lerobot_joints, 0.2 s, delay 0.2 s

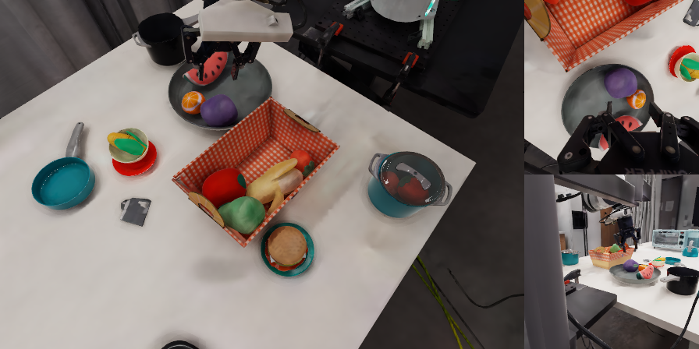R joints -5 17 -16 -141 -4 171 113, 502 -203 130, 19 -16 -97, 75 -61 25, 65. Camera 811 119 550, -37 -26 -89, -56 83 0
{"j1.pos": -4.9, "j2.pos": 16.9, "j3.pos": -15.6, "j4.pos": -140.7, "j5.pos": -3.6, "j6.pos": 170.6, "j7.pos": 113.5, "grip.pos": 74}

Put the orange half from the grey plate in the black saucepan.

{"j1.pos": -10.4, "j2.pos": 23.8, "j3.pos": -13.2, "j4.pos": -135.2, "j5.pos": -0.6, "j6.pos": 173.0, "j7.pos": 110.0, "grip.pos": 74}
